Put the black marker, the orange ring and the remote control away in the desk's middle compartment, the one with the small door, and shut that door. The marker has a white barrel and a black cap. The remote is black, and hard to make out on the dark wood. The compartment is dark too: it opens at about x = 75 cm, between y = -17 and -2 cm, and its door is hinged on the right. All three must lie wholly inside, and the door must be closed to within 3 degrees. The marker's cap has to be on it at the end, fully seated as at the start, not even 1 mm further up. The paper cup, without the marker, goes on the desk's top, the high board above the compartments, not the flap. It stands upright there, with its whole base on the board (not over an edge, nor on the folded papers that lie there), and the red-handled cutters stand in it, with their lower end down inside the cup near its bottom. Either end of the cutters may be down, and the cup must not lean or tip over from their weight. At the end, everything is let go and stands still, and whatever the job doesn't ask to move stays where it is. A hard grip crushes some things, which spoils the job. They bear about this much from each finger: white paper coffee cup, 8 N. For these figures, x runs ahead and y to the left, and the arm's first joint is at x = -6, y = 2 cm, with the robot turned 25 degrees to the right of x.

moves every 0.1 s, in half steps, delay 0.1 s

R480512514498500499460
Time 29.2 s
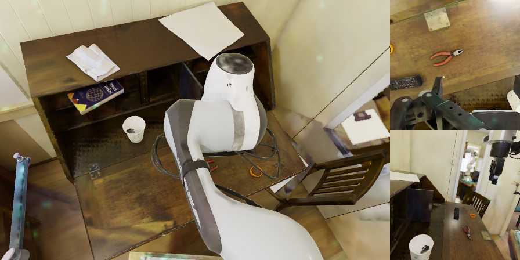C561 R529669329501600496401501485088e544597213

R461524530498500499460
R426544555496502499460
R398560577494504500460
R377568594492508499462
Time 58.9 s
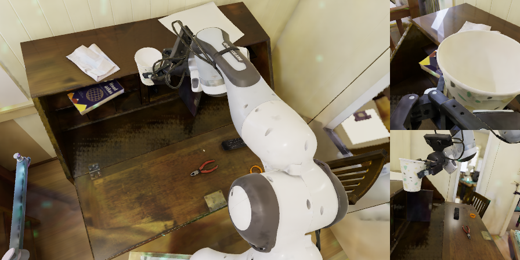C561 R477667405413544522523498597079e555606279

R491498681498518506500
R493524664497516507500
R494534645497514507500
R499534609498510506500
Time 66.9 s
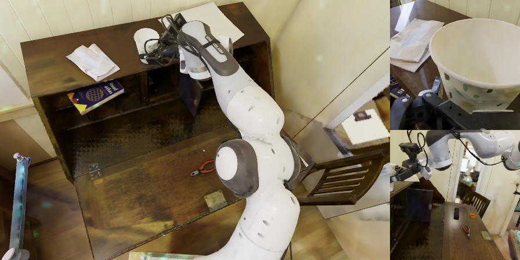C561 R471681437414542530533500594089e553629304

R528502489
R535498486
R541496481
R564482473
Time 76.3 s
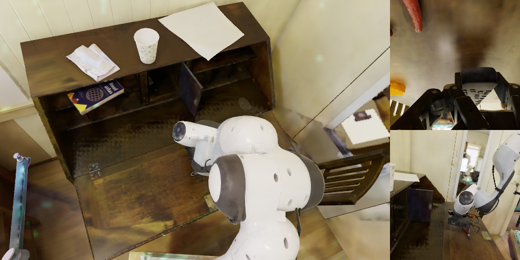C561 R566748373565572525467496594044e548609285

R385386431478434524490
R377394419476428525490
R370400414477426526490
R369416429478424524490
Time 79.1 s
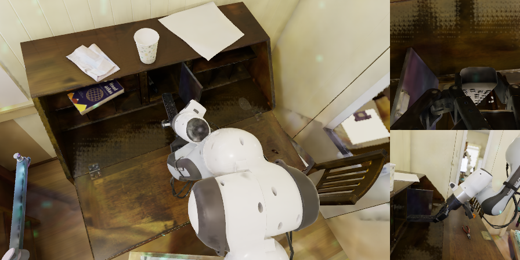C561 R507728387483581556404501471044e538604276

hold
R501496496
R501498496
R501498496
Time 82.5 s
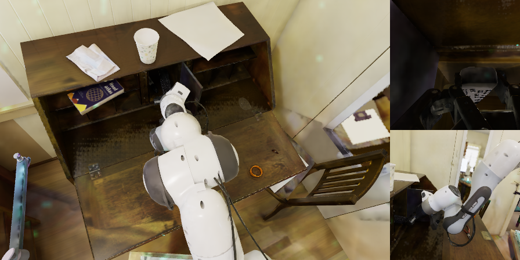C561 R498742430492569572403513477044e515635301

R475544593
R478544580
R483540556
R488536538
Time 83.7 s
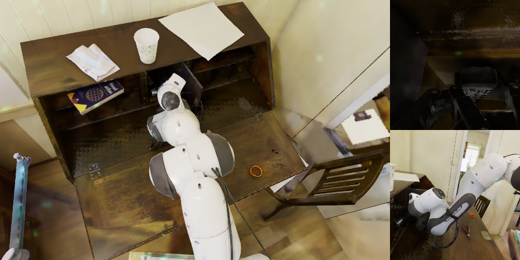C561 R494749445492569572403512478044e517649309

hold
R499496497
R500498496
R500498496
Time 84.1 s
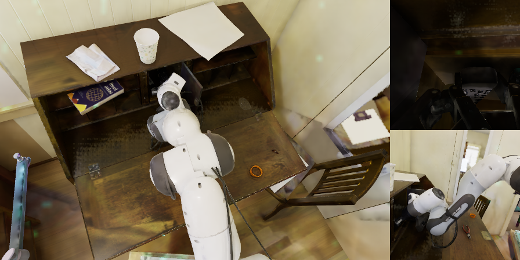C561 R494749446492569572403512478044e517650309

R501498496
R501498496
R501498496
R501498496
R501498496
R501498496
R501498496
R501498496
R501498496
R501498496
R501498496
R501500496500500500514
R501500496500500500510
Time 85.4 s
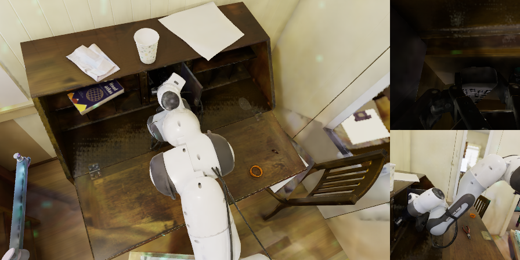C561 R494749446492569572403512478044e517649309

R500500496500500500510
R500500496
R500504496
R500504496
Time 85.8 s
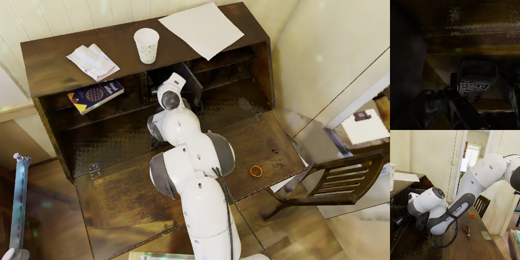C561 R494748446492569572403512478054e517649309

R499504497
hold
hold
hold
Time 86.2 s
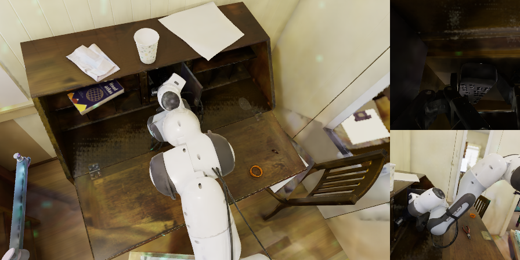C561 R494749445492569572403512478054e517649309

hold
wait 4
R504486484
R508474467
R514458435
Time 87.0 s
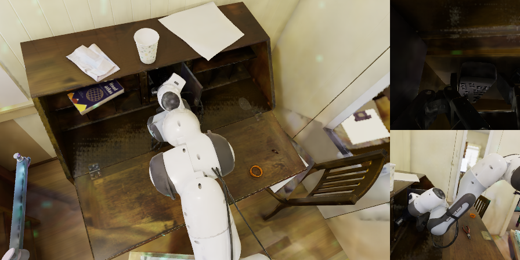C561 R494748445492569572403512478054e517648308

R519444411
R524434385
R529428368495502502500
R540434350489504502500
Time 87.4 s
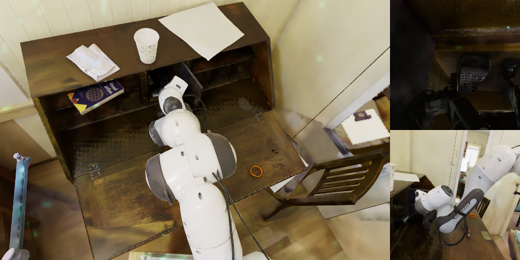C561 R496741436491567573404513477054e516638303

R550438339484504503500
R568452331474508501500
R579462327465508502500
R596476331460510500500
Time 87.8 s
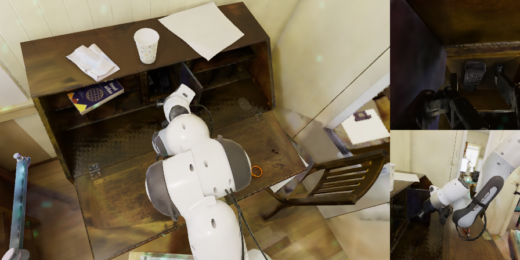C561 R504733416493572569402509480054e519621291

R607482337455512500500
R620486353458514499500
R628488365460516500500
R637490381462518498500
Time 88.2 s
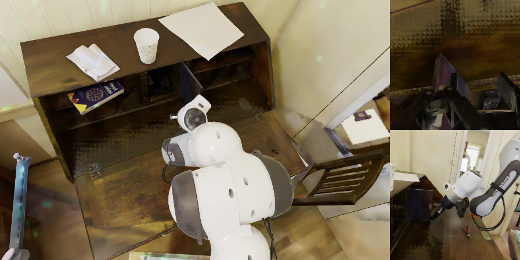C561 R520733394498585553401505489054e531607279

R639494392465520497500
R643496405467524498500
R642498413469526497500
R644498418472534500500
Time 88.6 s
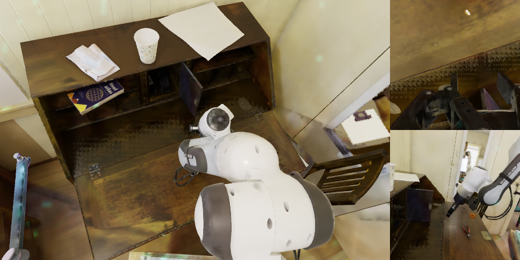C561 R543734378505593536400505501054e541601270

R648498421476540502500
R649496422479554505500
R649494422482564508500
R642492425488574510500
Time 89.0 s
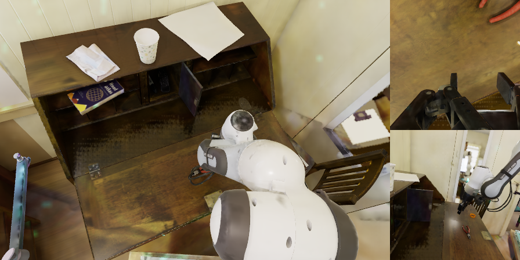C561 R565736364511597522403506523054e547598264

R636488430492578510500
R618486438496578509500
R602486445499574508500
R579484460502562507500
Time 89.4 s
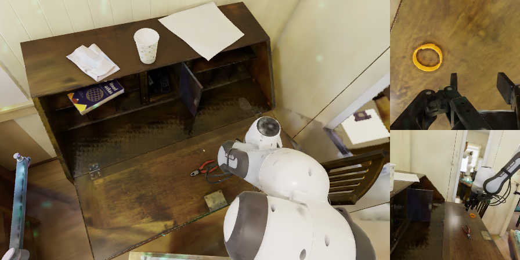C561 R586737352513598513419503559054e551597261

R560484471502550505500
R537484488501530503500
R520484497499516502500
R511484504500508500500
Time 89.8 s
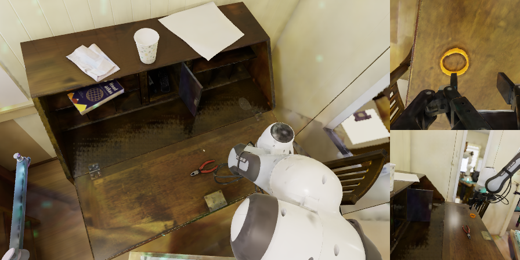C561 R594737347513598511435500576054e553597259

R510486508
R510486508
R512484509
R512486509
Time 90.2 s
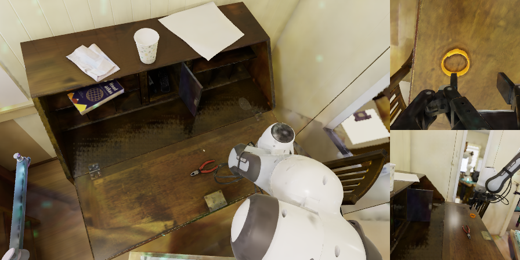C561 R594737347513599511437499578054e553597258

R510488508
R507492509
R502496507
R500502504
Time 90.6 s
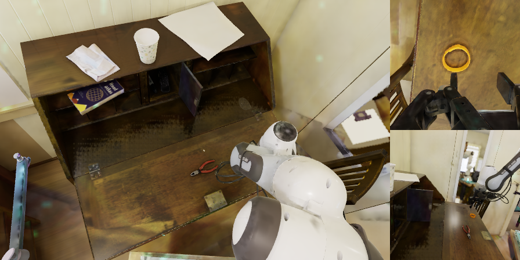C561 R595735347513598511437499578054e554596257

R499504502
R502504501
R502504501
R502504501
R502504501
R502504501
R502504501
R502504501
hold
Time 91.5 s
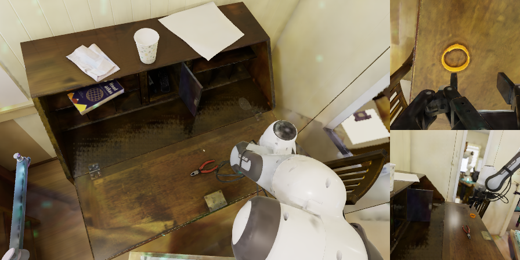C561 R595735347513599511437500578054e554596257

hold
hold
hold
hold
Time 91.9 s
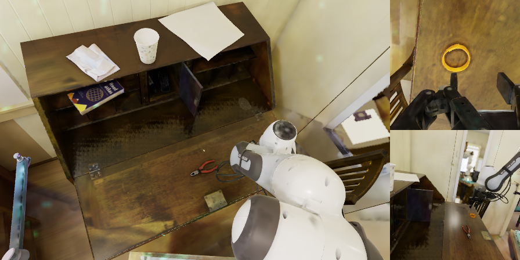C561 R595735348513599511437500578054e554597258

hold
R503524503506500496478
R508548507512500492478
R512574509518500487480
R511592504521500484490
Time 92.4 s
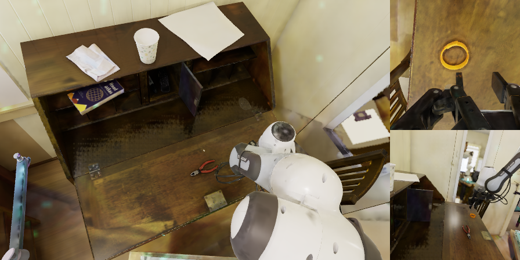C561 R596737349516598514437499578037e553598261

R511592500518500487500
R509584499512500490500
R508568501508500495500
R507554503505500498500
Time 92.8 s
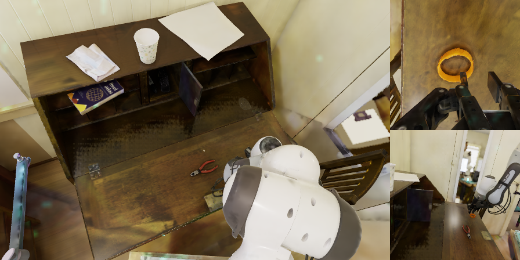C561 R597750349522595521437497578031e552602273

R505532504
R508514507
R505502508
R503496508
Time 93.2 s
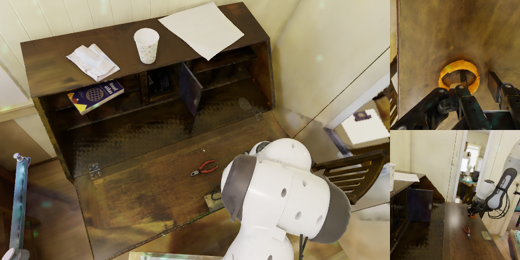C561 R598756349522595521437498577031e553606280

R502494507
R500496504
R501496503
hold
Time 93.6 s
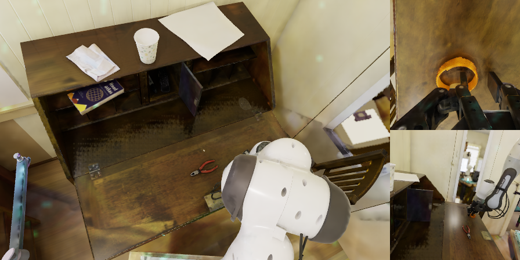C561 R598756350522595522437497578031e553606280

hold
R500500496
R500502496
R498502495
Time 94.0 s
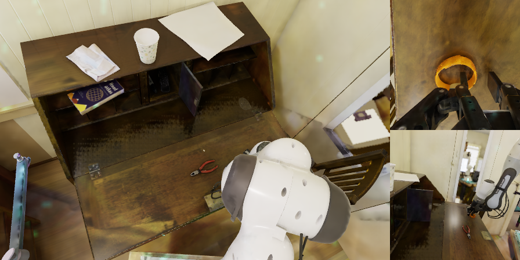C561 R598755351522595523438496578031e553606280

R498502495
R500500496
hold
hold
hold
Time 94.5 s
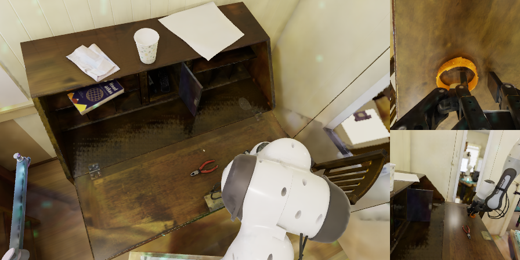C561 R598756350522595522437496578031e553606280

hold
R500498500500500500469
R500498500500500500469
R500498500500500500471
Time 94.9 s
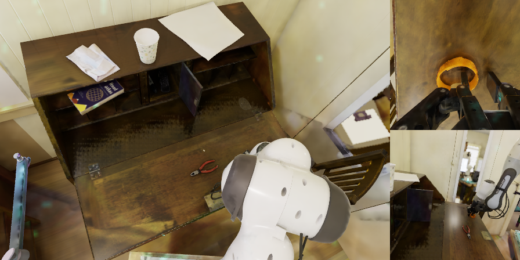C561 R598756350522595522437496578024e553606280

R500498500500500500481
R500498500500500500491
hold
hold
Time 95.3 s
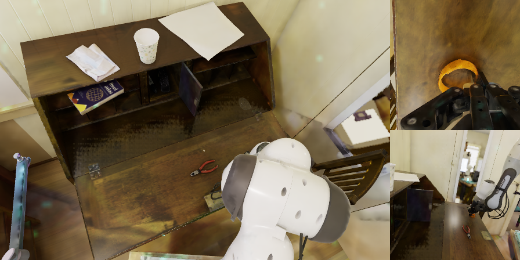C561 R598756350522595522437496578003e553606280

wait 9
R497476501
R495452502
R467436513499490502498
R434428522497482503498
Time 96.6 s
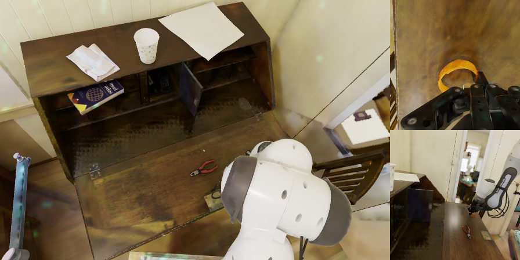C561 R599753351523594524437496577003e552605278

R391434538495470507498
R363444551493460508498
R345456559493456508498
R342462568492454505498
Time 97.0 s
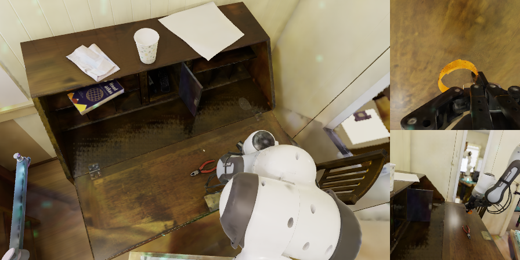C561 R584743358517595527426494567003e550600269

R343466575495454502498
R345468580496454500498
R348468584497456501498
R348468586500458500498
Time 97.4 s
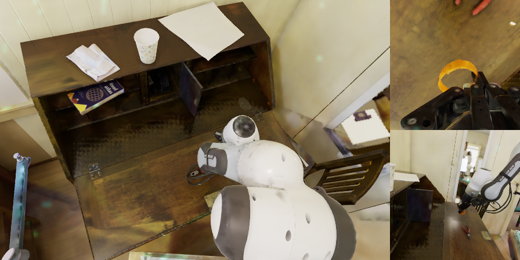C561 R560737369508595529412493547003e546599267

R350468591504460500498
R349472593507462498498
R351476595510460497498
R349480599513456494498
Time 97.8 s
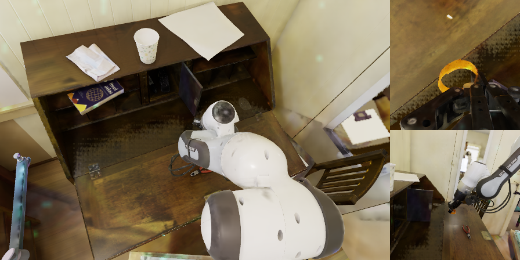C561 R537729380501593535404490527003e542600268

R351480604518448492498
R353480611525440490498
R372484607532436489498
R391490602534436489498
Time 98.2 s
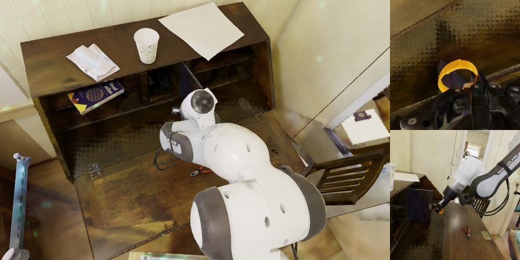C561 R515722393493589545400493498003e539602272

R424500582529448492498
R448504570523458496498
R470510551515476499498
R482512536508488501498
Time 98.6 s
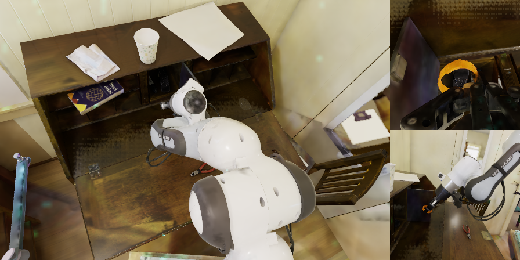C561 R504719402483582554404500471003e538605278

R486514525504494501498
R484514520
R483512517
R485514518
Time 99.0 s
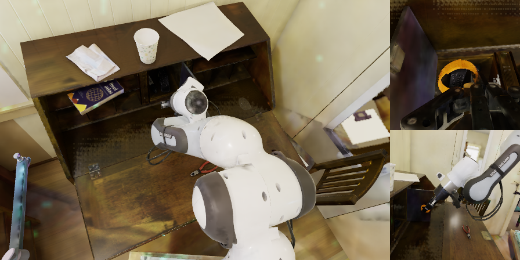C561 R503719404482581555406501467003e540606280

R490514515
R493512512
R497508507
hold
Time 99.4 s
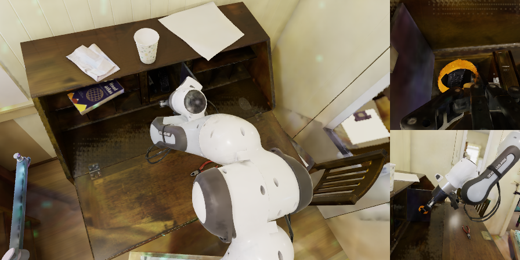C561 R502720406481581555406500467003e540607282

hold
R501494496
R501494496
R502496494
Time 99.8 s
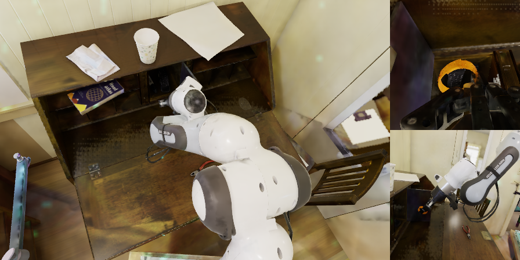C561 R501721407481581556406500467003e540608283

R502496494
R502496494
R502496494
R502496494
R502496494
R502498494
R502500494
R502502494
R503502493
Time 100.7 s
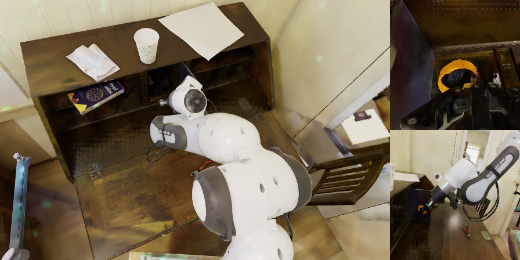C561 R501720407481581556406500467003e540608283

R502502494
R502502494
hold
hold
hold
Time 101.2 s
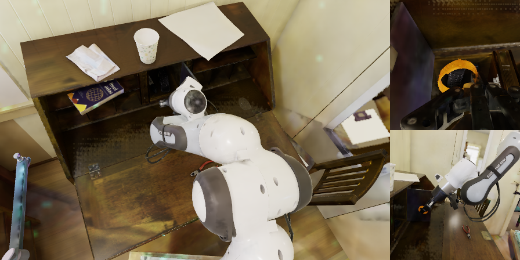C561 R502720406481581556406500467003e540608282

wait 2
R495512519506500500498
R488522538510500502498
R478540569521500501498
R468560597526500504498
R457574620531498503498
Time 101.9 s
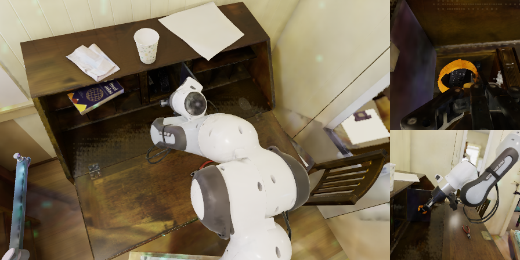C561 R502721408481578559405501467003e539610285

R452584633530498505498
R451582642528498504498
R452576644526498504498
R451564640523498502498
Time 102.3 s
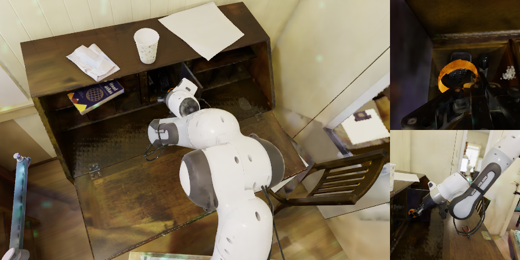C561 R498730422479571567405503468003e534621297

R452554633519498501498
R453546623515498501498
R455542613511498500498
R461542597507500498498
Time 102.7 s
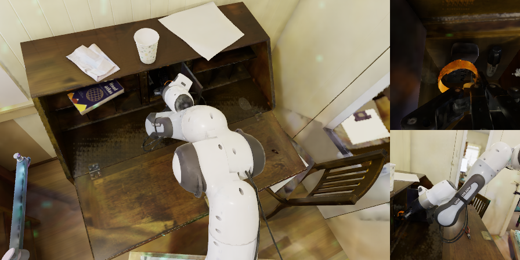C561 R493736437478566572405504468003e531635307

R466540583
R471534560
R476528542
R481522527
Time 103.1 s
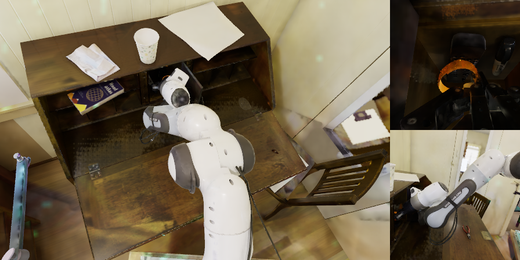C561 R490739446479565573405504468003e529644311

R486520520
R487518517
R488518515
R489516513
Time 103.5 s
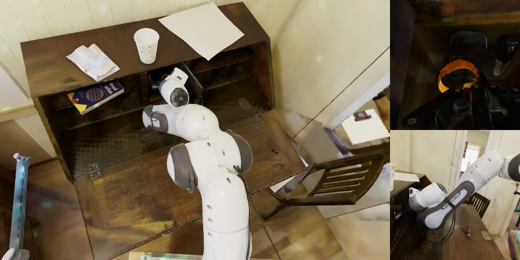C561 R490740448479565573405505468003e528646311

R490512509
R495506507
R500500504
R504496501
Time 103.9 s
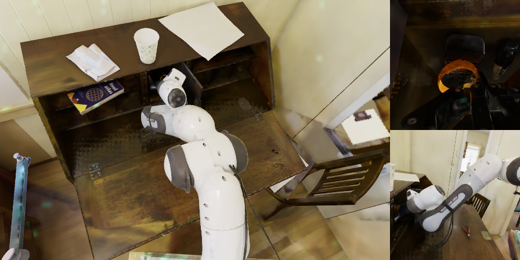C561 R488742449479565573406506467003e527649312

R504496500
R503498497
R501498496
R501498496
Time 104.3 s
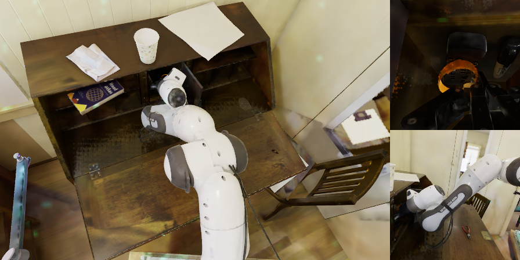C561 R488742450479564574405506468003e526650312

R501498496
R501498496
R501498496
R501498496
R501498496
R501498496
R501498496
R501498496
R501500496
R501498496
R500500496500498500515
R500500496500498500515
